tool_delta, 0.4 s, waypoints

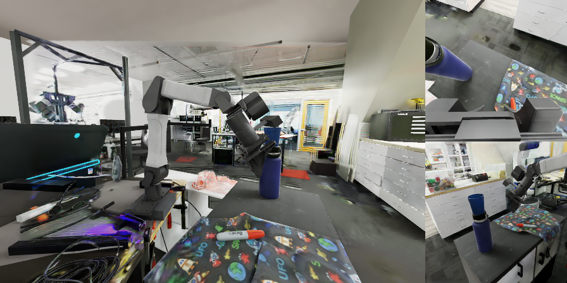R 141 146 460, 60 80 8, 5 6 -100, 44. Camera 319, 0 11 99, 100 -1 0

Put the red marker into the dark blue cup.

R384583542499481492499
